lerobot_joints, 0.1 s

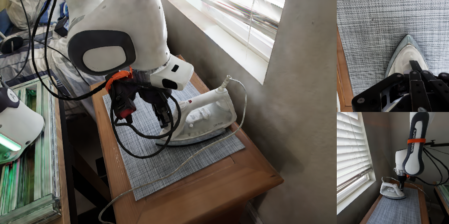R joints -23 22 1 -154 -14 177 -4, 363 -124 86, -1 1 -100, 5 100 1, 0. Camera 286 -488 538, 17 65 -74, 91 -40 -13
{"j1.pos": -23.3, "j2.pos": 22.4, "j3.pos": 1.4, "j4.pos": -154.3, "j5.pos": -13.5, "j6.pos": 176.5, "j7.pos": -4.4, "grip.pos": 0}

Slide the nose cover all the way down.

{"j1.pos": -21.5, "j2.pos": 25.7, "j3.pos": -0.6, "j4.pos": -154.1, "j5.pos": -14.3, "j6.pos": 180.4, "j7.pos": -3.8, "grip.pos": 0}
